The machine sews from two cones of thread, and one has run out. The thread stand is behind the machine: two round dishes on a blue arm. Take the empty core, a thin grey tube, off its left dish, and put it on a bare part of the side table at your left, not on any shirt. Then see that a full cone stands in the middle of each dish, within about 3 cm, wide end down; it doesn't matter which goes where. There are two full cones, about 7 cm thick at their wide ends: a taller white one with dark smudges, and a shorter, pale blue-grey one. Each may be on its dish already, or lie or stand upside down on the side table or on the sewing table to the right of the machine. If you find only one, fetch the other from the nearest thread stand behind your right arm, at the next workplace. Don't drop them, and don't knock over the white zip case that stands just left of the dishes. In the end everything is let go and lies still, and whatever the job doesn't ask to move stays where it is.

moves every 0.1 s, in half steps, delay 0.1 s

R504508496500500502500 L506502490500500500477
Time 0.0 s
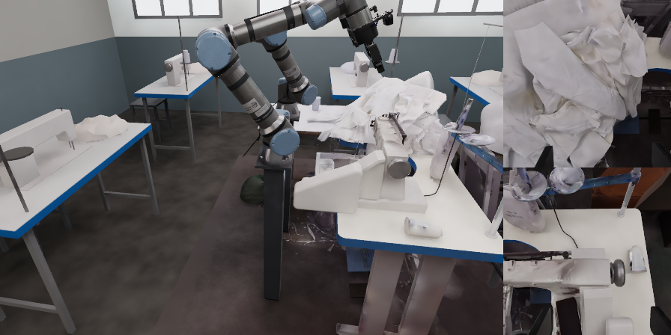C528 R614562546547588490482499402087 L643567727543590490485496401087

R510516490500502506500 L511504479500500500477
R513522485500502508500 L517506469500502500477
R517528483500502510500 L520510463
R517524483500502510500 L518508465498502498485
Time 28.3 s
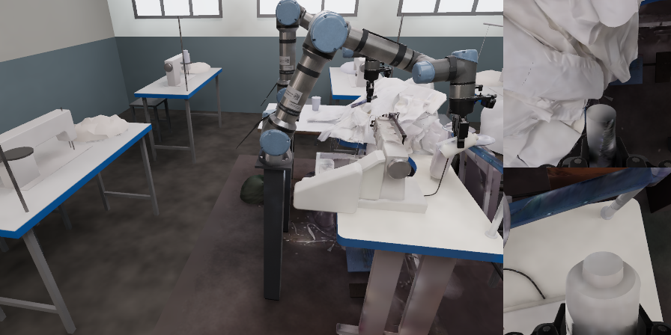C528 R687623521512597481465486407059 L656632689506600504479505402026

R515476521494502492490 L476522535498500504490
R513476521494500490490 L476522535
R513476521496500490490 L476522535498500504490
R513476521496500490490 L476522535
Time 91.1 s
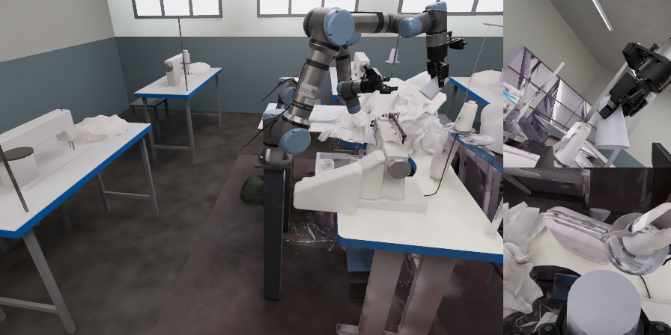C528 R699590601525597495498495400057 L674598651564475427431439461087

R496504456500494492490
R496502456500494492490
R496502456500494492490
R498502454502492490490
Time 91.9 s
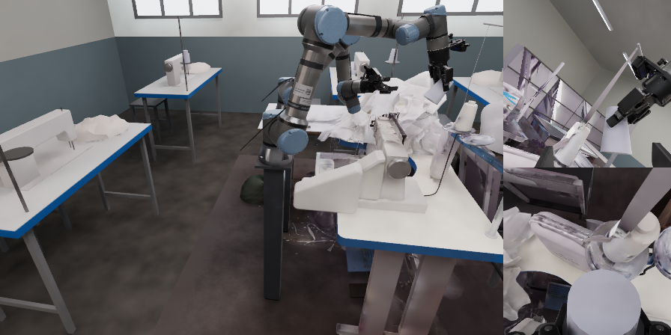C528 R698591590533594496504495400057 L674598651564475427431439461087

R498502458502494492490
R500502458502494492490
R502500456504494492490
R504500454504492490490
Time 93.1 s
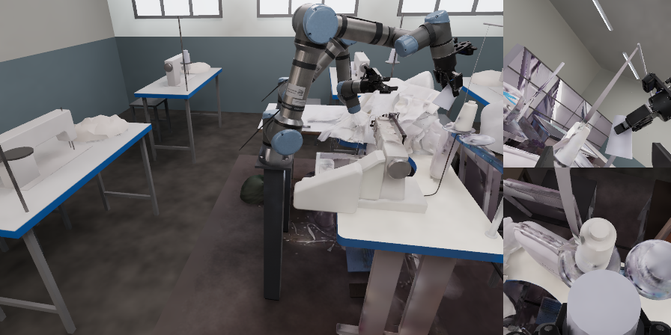C528 R700591574544590503512497401057 L674598651564475427431439461087

R514498453503492488490
R514498453503492486490
R514500453503492486490
R514502453503492486490
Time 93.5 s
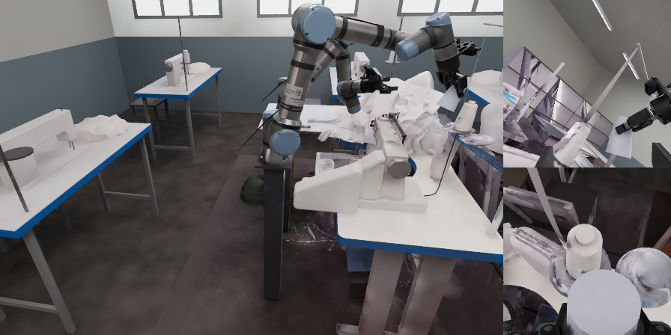C528 R701590568549587506515498401057 L674598651564475427431439461087

R512502461502492490490
R516502463501492488490
R518504465501492486490
R524504463503492484490
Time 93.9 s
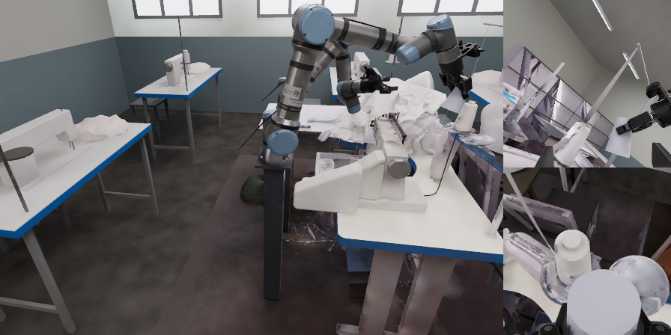C528 R703590564553585508518498402057 L674598651564475427431439461087

R526504461503492484490
R528504461503492484490
R528504459503490482490
R523504469501492486490
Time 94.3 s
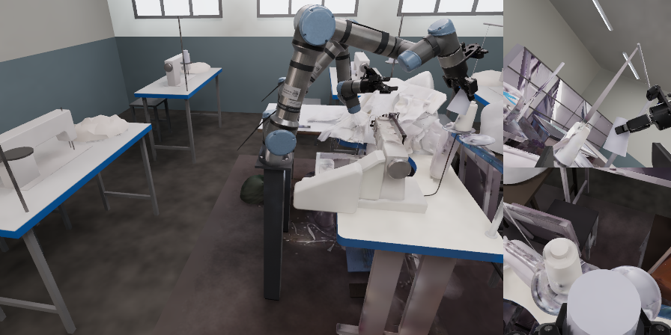C528 R706590559558581511521498402057 L674598651564475427431439461087

R525504471501492486490
R527506473501492484490
R533508472501492482490
R535510472503492480490
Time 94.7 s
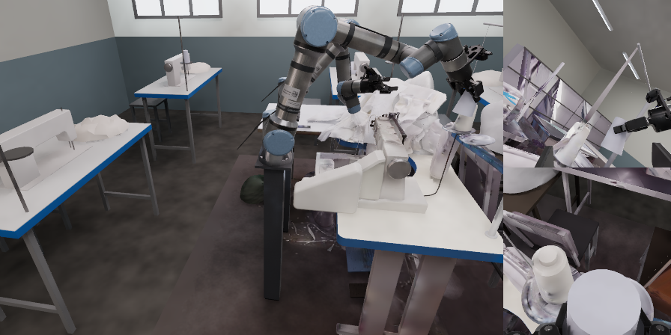C528 R709591555563576514525497403057 L674598651564475427431439461087

R539510470503492480490
R531508477501492484490
R531512477501492484490
R531516479501492482490
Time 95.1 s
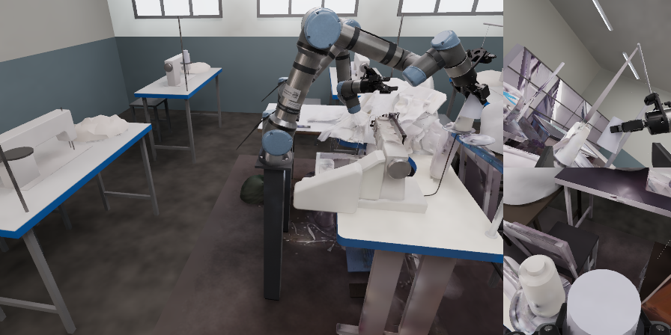C528 R713592552568571517527496404057 L674598651564475427431439461087

R535518478501492480490
R537520478501492480490
R535524478501492480490
R531530482501492484490
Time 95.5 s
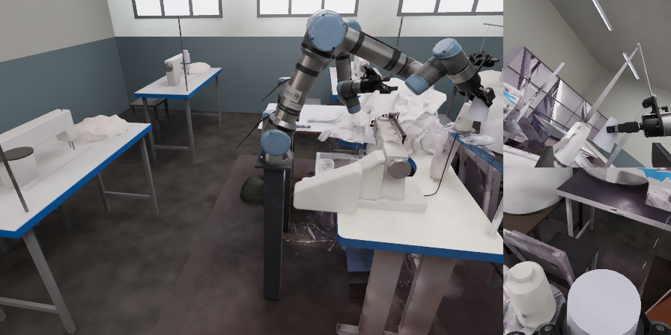C528 R717593550573566519530495405057 L674598651564475427431439461087

R525534485499494486490
R522536489499494488490
R518536491500496490490
R514536493500496492490
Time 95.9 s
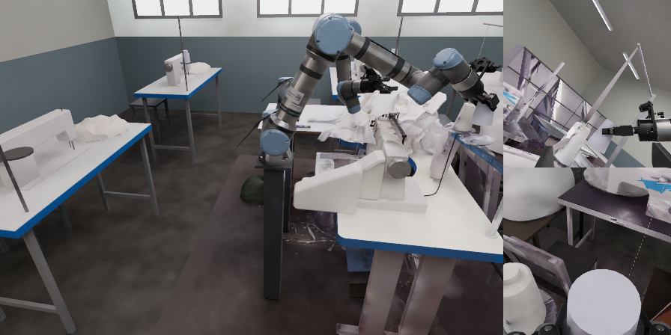C528 R721597548577561522533492406057 L674598651564475427431439461087

R512534493500496492490
R512532493500496492490
R510528496500498494490
R506526496
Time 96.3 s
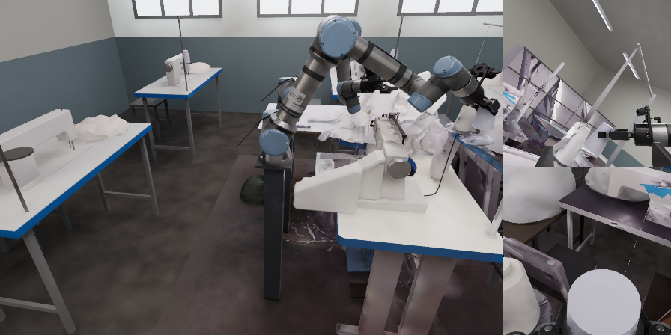C528 R722601547578558523534491406057 L674598651564475427431439461087

R504524498
R502522498
R500522498
R500520500
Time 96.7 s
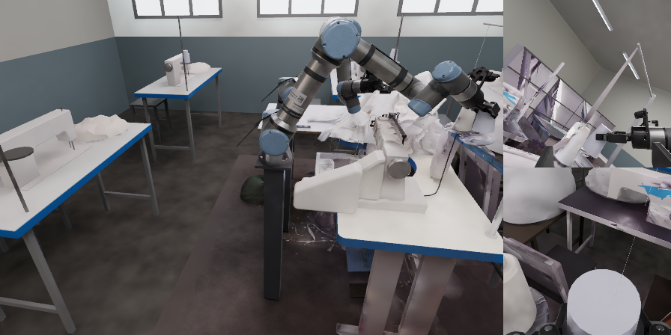C528 R723603547579557523534491406057 L674598651564475427431439461087

R500520500
R498518500
R498516500
R498514500
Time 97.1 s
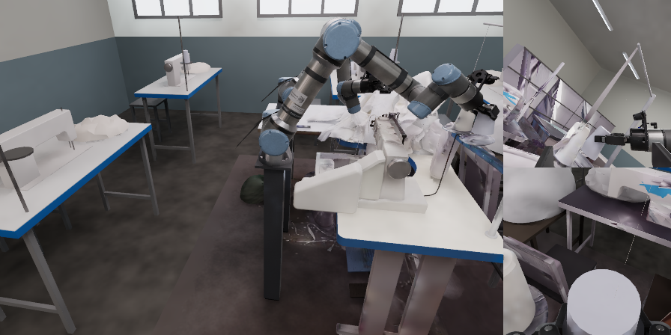C528 R723605547579557523534491406057 L674598651564475427431439461087

R500514500
R500512500
R500512500
R500512500
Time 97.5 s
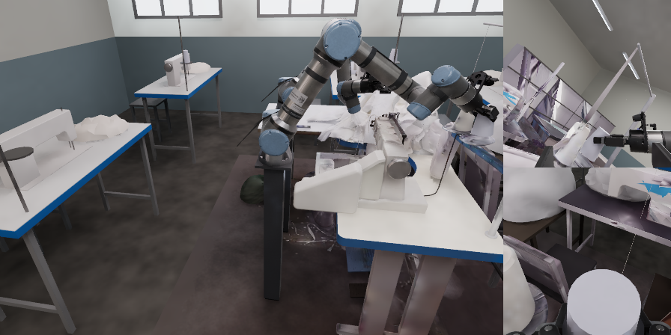C528 R723607547579557523534491406057 L674598651564475427431439461087

R500512500
R498512500
R498512500
R498512500
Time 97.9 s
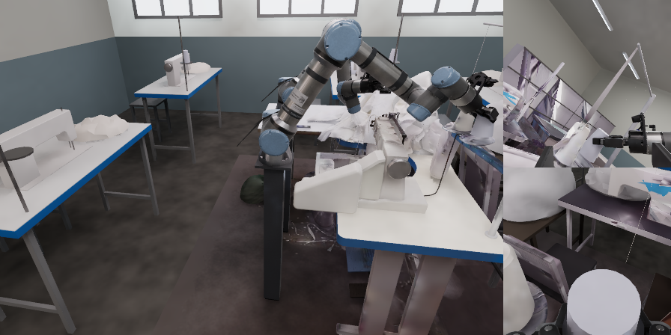C528 R723608547579557523534491406057 L674598651564475427431439461087

R500512500
R500512500
R500510500
R500508500
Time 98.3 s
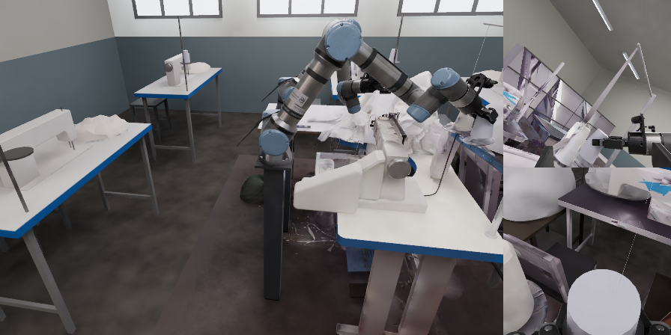C528 R723609547579557523534491406057 L674598651564475427431439461087

R498506500
R498504500
hold
hold
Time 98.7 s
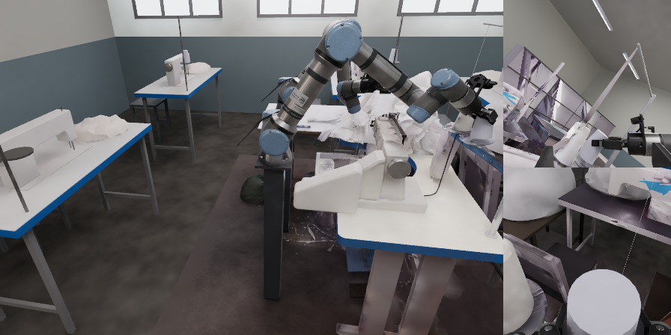C528 R723609547579557523534491406057 L674598651564475427431439461087

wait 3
R502502500
R502504500
R502506500
R500506500
R500506500
R500506500
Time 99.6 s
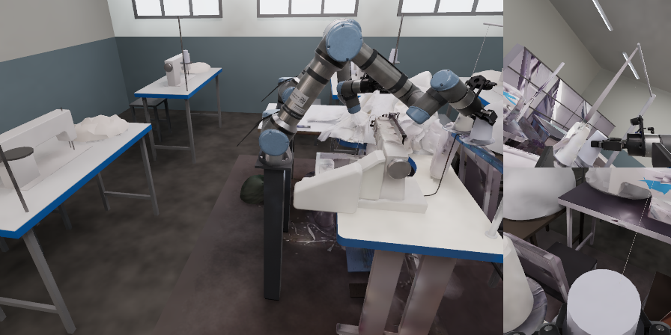C528 R723610547579557523534491406057 L674598651564475427431439461087

R500506500
R500506500
R500506500
R500508500
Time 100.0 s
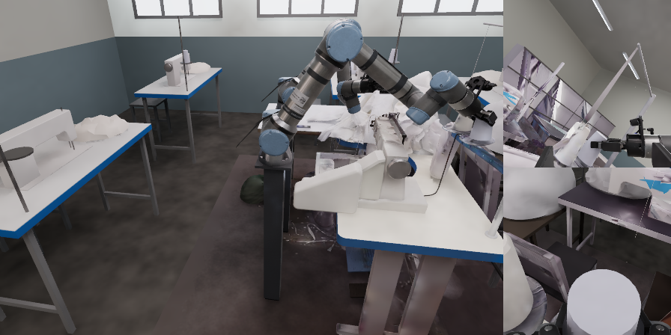C528 R723611547579557523534491406057 L674598651564475427431439461087

R500508500
R500508500
R500508500
R500508500
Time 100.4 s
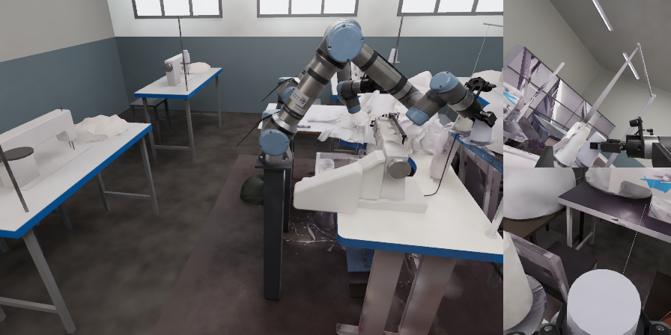C528 R723612547579557523534491406057 L674598651564475427431439461087

R500508500
R500510500
R500500500
hold
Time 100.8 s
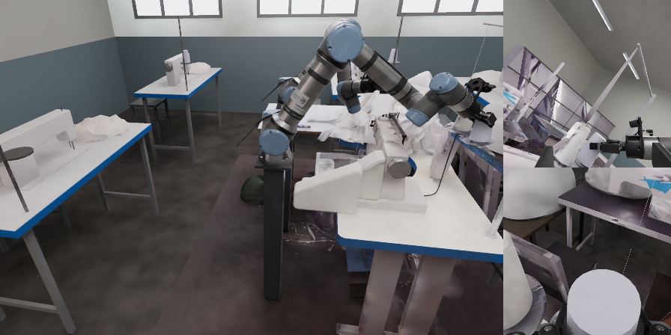C528 R723612547579557523534491406057 L674598651564475427431439461087

hold
hold
R498498500500500500530
R500498500500500500530
R500498500500500500530
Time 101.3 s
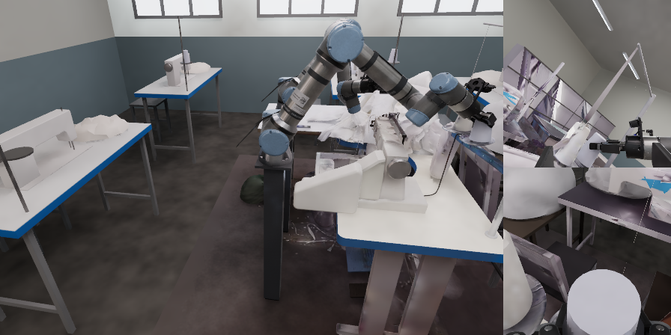C528 R723612547579557523534491406057 L674598651564475427431439461087

R500498500500500500530
R500498500500500500528
R500498500500500500513
hold
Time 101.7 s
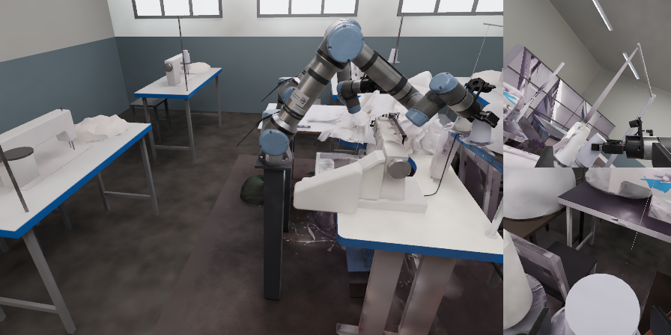C528 R723612547579557523534491406087 L674598651564475427431439461087

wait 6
R480486495
R461472488
R437456481
R419446476
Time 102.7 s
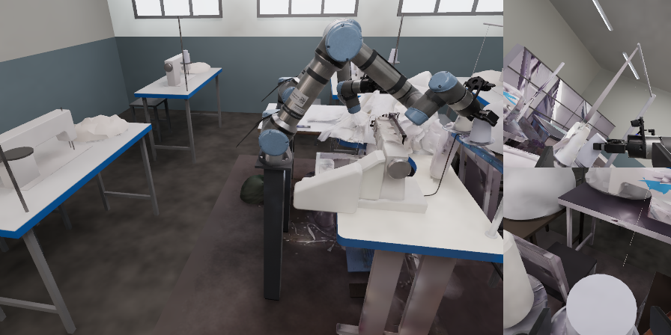C528 R721610546579557523534491406087 L674598651564475427431439461087

R413442476
R411442476
R433456481
R453472488
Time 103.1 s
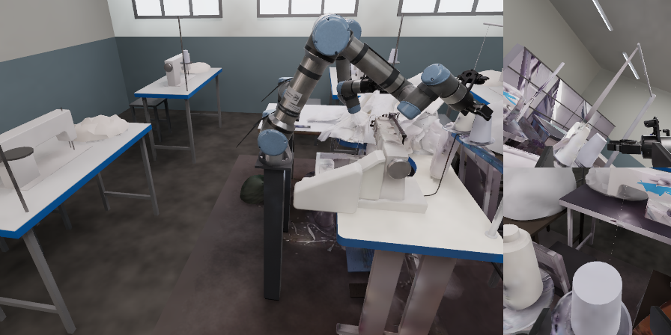C528 R712603543579557523534491406087 L674598651564475427431439461087

R474486493
R486494497
R492498498
R496500498
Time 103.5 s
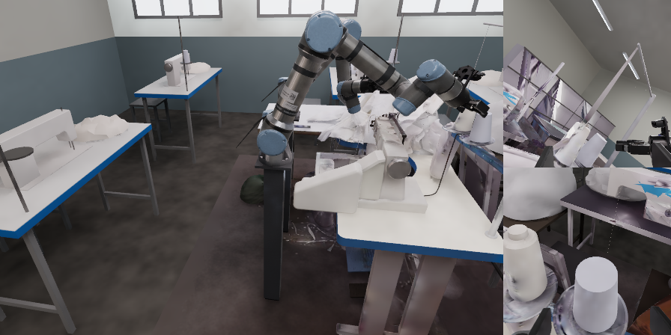C528 R708600542579557523534491406087 L674598651564475427431439461087

hold
hold
hold
hold
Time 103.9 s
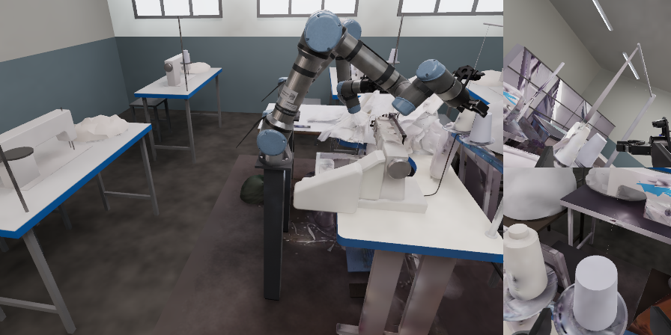C528 R707600542579557523534491406087 L674598651564475427431439461087

hold
hold
hold
hold
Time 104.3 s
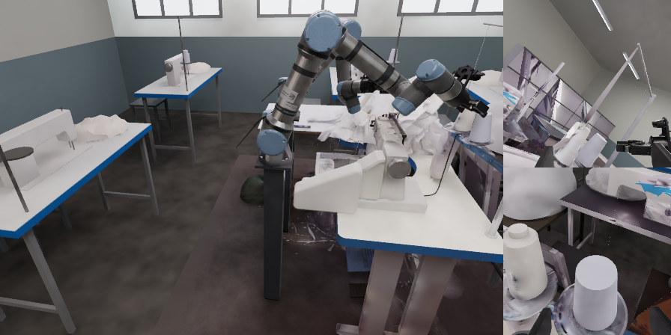C528 R707600542579557523534491406087 L674598651564475427431439461087

hold
hold
hold
hold
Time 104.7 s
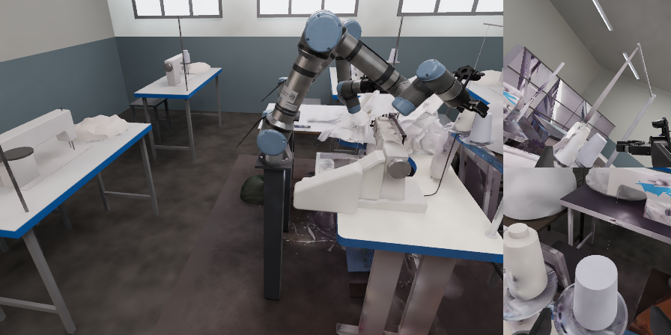C528 R707601542579557523534491406087 L674598651564475427431439461087

hold
hold
hold
hold
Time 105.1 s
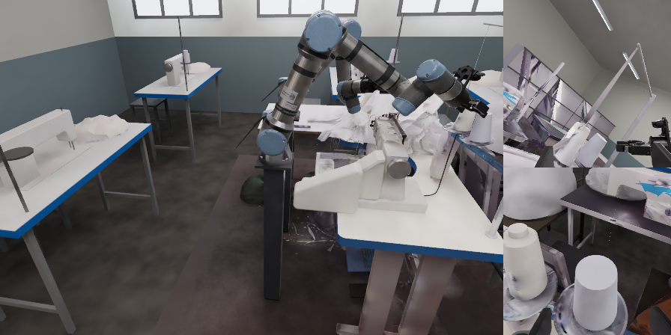C528 R707601542579557523534491406087 L674598651564475427431439461087

done
